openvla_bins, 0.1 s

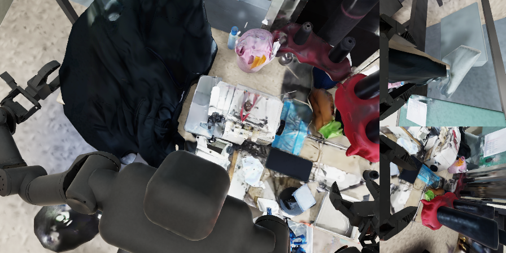R 471 155 1014, -6 -69 72, 100 -6 2, 94. L -469 -223 1276, 62 -70 35, 17 -32 -93, 94. Camera 1228, 0 -20 -98

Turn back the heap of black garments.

128 128 128 128 128 128 255 128 128 128 128 128 128 147
